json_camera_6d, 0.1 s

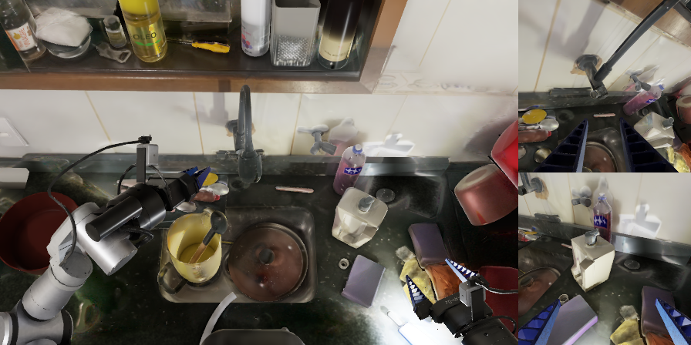R 380 218 1000, -37 -64 67, 92 -32 20, 103. L -129 -8 985, 52 -47 71, 81 0 -59, 37. Camera 1160, 2 -49 -87
{"right": {"position": [0.380, 0.218, 1.000], "rotation": [-0.086, -0.697, -0.712, 0.925, -0.322, 0.203], "gripper": 0.103}, "left": {"position": [-0.129, -0.008, 0.985], "rotation": [-0.276, -0.883, -0.381, 0.805, 0.004, -0.593], "gripper": 0.037}}

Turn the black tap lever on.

{"done": true}
